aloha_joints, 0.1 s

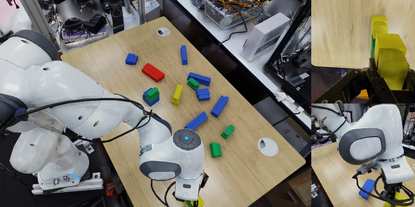R joints -31 0 -5 -141 -22 153 59, 413 -329 138, 6 -27 -96, 98 22 0, 32. Camera 244 -407 978, 19 50 -85, 94 -35 0
[-0.540, 0.009, -0.094, -2.463, -0.378, 2.662, 1.033, 0.36]

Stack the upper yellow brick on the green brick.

[-0.545, 0.049, -0.100, -2.441, -0.394, 2.681, 1.031, 0.00]
